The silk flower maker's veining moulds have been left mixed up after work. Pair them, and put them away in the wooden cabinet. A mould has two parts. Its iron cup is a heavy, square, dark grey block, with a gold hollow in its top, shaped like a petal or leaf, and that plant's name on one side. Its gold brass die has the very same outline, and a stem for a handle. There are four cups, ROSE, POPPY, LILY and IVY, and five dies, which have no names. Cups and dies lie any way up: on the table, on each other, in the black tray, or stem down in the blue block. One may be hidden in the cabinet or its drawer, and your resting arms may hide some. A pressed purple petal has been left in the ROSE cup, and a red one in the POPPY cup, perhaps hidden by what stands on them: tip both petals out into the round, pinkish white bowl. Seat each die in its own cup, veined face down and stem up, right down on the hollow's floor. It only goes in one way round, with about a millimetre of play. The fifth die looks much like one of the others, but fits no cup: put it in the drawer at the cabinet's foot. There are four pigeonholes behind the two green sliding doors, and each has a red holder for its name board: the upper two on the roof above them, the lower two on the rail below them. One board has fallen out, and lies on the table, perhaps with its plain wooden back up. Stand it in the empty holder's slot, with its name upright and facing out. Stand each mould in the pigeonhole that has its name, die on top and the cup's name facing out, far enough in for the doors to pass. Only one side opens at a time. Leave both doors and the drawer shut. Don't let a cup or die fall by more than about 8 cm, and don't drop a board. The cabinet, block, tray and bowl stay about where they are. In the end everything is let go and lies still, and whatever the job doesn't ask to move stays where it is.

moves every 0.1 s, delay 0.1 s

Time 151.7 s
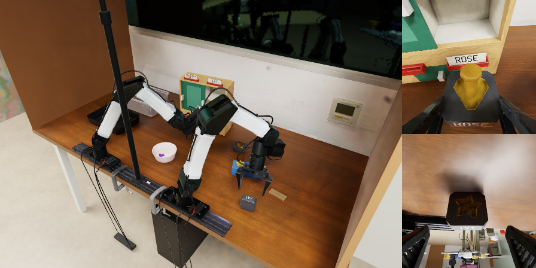C535 R546708448482587454593500463092 L504699555543545578586508449060

L514456519506493485490
L513456518506493485490
L512456515506493485490
L510455513505493485490
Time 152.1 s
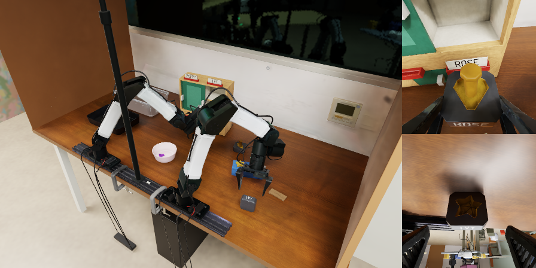C535 R546708448482587454593500463092 L505699557542545579585509449060

L510455512505493485490
L510454512505493485490
L510454512506492485490
L508458511505493486490
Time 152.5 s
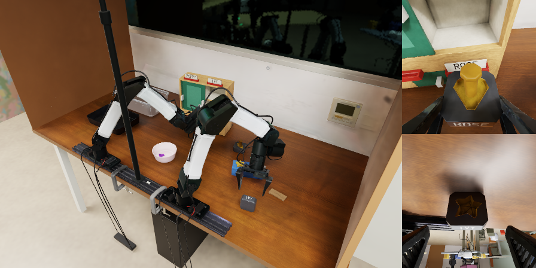C535 R546708448482587454593500463092 L507697557544544579586506449060

L501470509505494491490
L496482506503495496490
L496488503502497498490
L498489501
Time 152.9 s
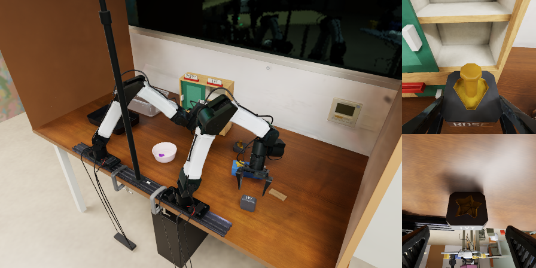C535 R546708448482587454593500463092 L508690560542536583589502454060

L500491499
L501491499
L501492499
L501492499
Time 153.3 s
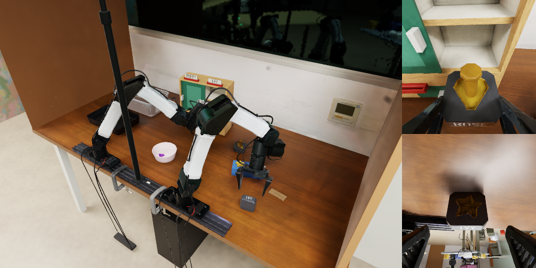C535 R546708448482587454593500463092 L508690560542536584589502455060

L501495499
L501498499
hold
L501502499
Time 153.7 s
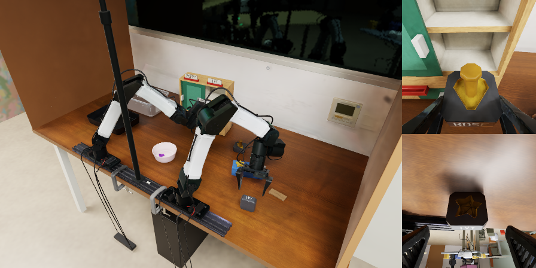C535 R546708448482587454593500463092 L508688560542535583589500455060

L501502499
L501502499
L501502499
L501502499
L501502499
L501502499
hold
L505501507
L509500516500499500490
L512499524
L512504528501498502490
L510520524501499506490
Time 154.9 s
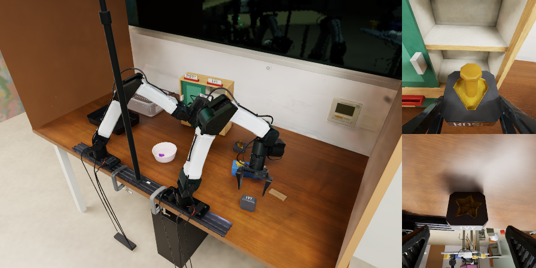C535 R546708448482587454593500463092 L511682565544533584589495456060

L509534517500500508490
L509542512499502509490
L510540510499502507490
L511534512499502506490
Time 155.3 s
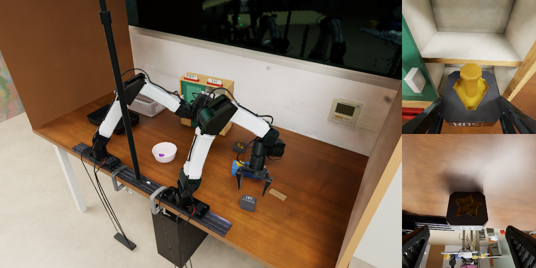C535 R546708448482587454593500463092 L512684571541533585590497457060

L511529515500502505490
L512525519500501504490
L512525520500501504490
L510525515499501505490
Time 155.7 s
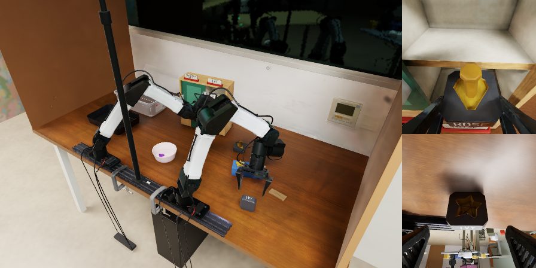C535 R546708448482587454593500463092 L515686575541533585590497457060

L509524514499502505490
L509522514499502504490
L510521517499502504490
L509521519499502504490
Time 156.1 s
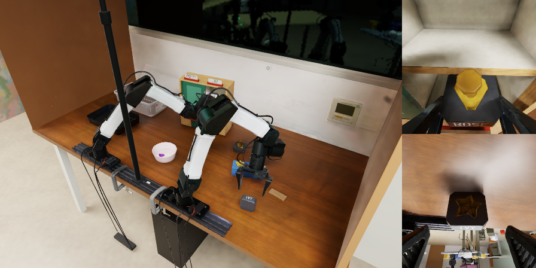C535 R546708448482587454593500463092 L517687577541532585590498457060

L507521518499501504490
L505521520499501504490
L505520523498501504490
L505520525498501504490
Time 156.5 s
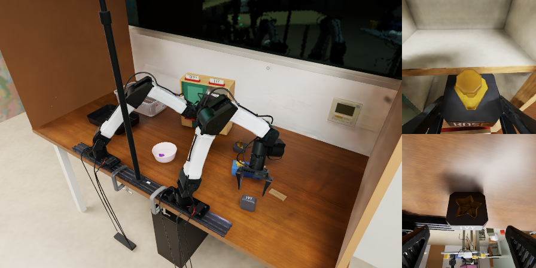C535 R546708448482587454593500463092 L519687577542532585590498456060

L504520526498500504490
L501520525499499503490
L498520525499499503490
L497520524499498503490
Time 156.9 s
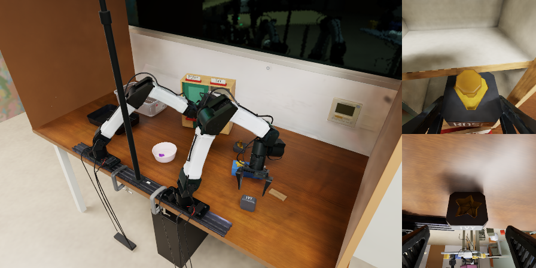C535 R546708448482587454593500463092 L521687577544533584589498454060

L497520524499498503490
L497520525499498503490
L497520524499498503490
L497520524499498503490
L497520524499498503490
L497520524499498503490
L497520524499498503490
L497520524499498503490
L497520524499498503490
L497520525499498503490
L500500500500500500490
hold
L499501502
L499501502
L499501502
L499501503
L499501503
L499501502
L499501502
L500504499500498501490
L500507497500497501490
L500507496500497501490
L500509496500495500490
L500512496499494501490
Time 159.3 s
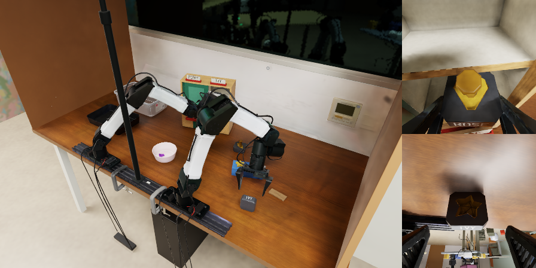C535 R546708448482587454593500463092 L521687577543534584589499455060

L500513497499492501490
L501517497499491501490
L502520497500491501490
L501522497500492501490
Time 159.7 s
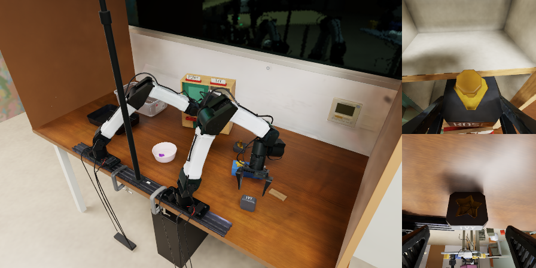C535 R546708448482587454593500463092 L520686578537535586592499461060

L501523497500493502490
L500524497499493503490
L500524497500494503490
L500524497500496502490
